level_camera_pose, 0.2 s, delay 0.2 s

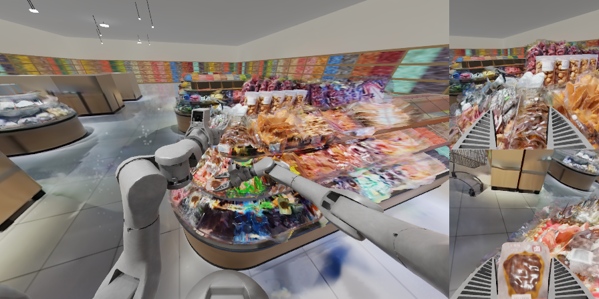R -48 604 536, -82 55 14, 2 -21 98, 79. L -33 214 537, 22 10 97, 98 0 -22, 78. Base. Camera 1551, 0 55 84, 100 -1 0
R488651384418555514502479598079 L492554384522510597598500478078 B500500500

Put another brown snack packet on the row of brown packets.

R487651384418555514501478598065 L492554384522510597598500478080
